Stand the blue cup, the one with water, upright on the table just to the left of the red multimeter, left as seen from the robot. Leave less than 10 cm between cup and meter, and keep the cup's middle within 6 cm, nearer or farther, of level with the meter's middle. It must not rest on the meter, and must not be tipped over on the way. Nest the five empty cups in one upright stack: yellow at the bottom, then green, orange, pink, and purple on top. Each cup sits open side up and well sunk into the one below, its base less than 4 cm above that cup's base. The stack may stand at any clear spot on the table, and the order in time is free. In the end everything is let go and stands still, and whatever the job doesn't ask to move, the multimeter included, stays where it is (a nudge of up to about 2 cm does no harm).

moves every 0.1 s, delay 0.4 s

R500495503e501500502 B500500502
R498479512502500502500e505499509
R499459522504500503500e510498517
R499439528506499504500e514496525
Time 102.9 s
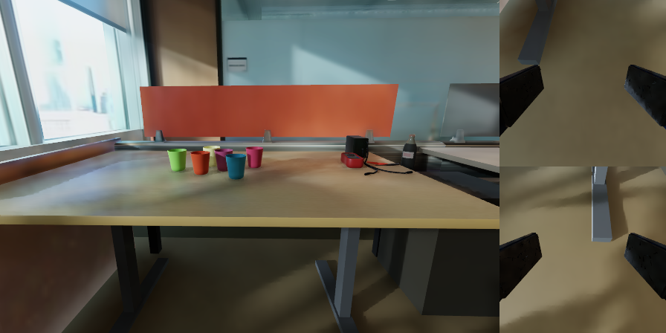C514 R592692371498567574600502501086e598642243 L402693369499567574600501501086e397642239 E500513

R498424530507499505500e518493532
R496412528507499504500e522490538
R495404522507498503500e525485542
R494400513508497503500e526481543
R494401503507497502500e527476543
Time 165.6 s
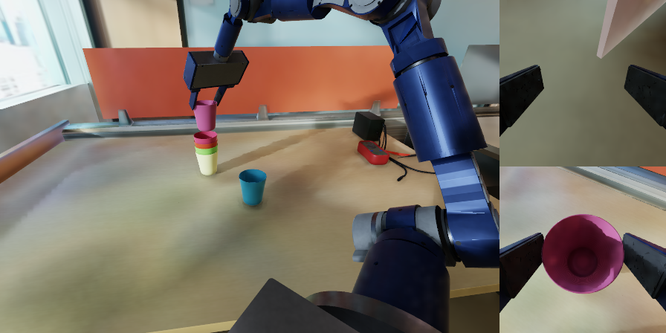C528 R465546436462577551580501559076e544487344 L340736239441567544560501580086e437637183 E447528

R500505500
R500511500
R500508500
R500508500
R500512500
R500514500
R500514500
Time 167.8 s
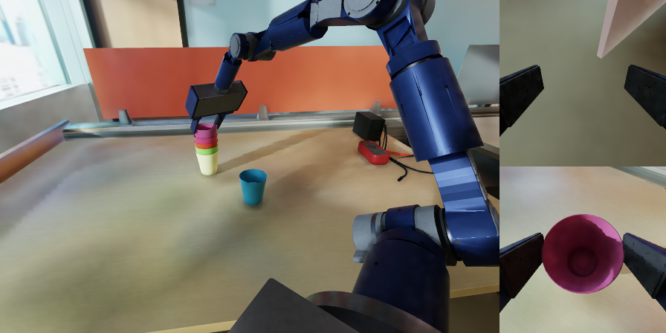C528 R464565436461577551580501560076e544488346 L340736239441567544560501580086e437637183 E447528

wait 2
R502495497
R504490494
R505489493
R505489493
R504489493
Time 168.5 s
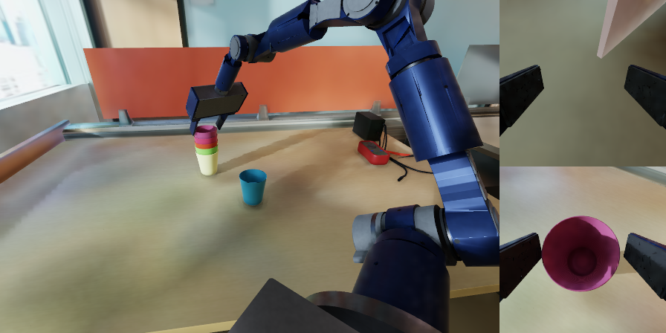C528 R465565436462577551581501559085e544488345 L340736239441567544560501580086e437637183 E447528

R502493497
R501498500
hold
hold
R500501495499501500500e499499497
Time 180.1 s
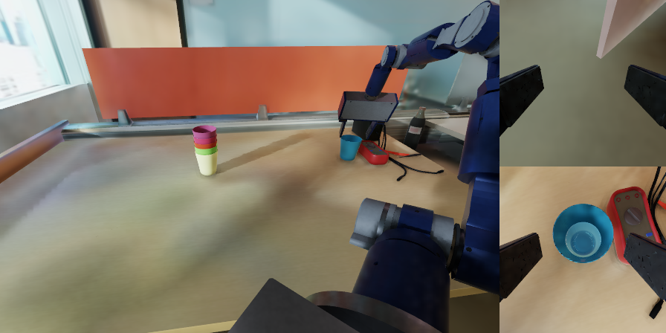C528 R597578456508587549598501482085e589497348 L340736239441567544560501580086e437637183 E447528

R498488492
R499489492
R499489492
R498489492
R498489492
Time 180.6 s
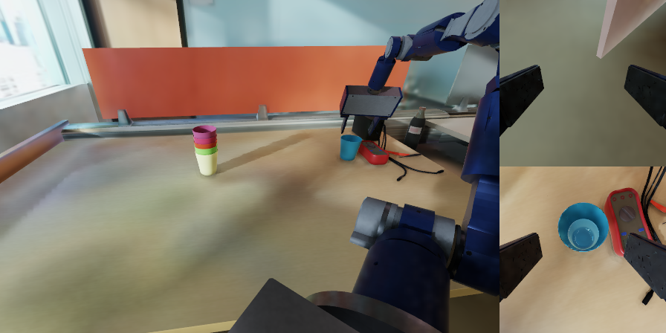C528 R596573452508587549598501482085e589495343 L340736239441567544560501580086e437637183 E447528

R499492495
R500497498
hold
hold
hold
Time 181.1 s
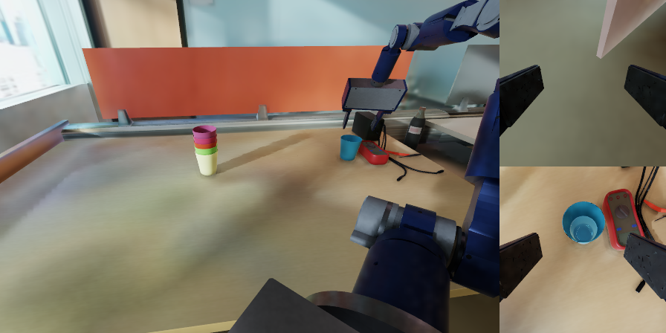C528 R595567449508587549598501482085e588493340 L340736239441567544560501580086e437637183 E447528

hold
hold
hold
hold
hold
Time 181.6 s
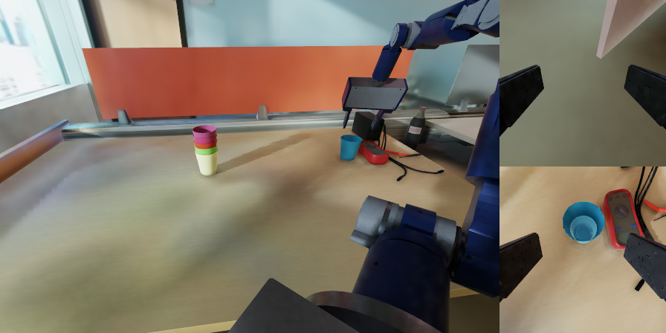C528 R595567448508587549598501482085e588492339 L340736239441567544560501580086e437637183 E447528

hold
hold
hold
hold
hold
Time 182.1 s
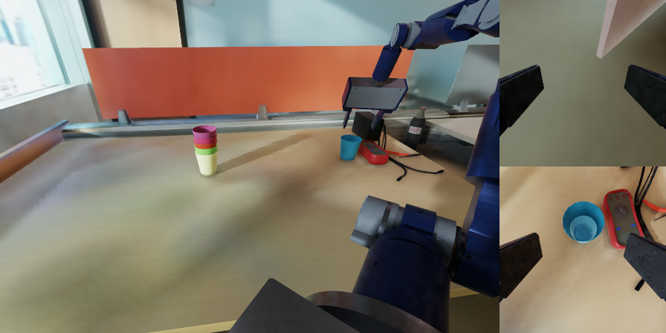C528 R595567448508587549598501482085e588492339 L340736239441567544560501580086e437637183 E447528

done
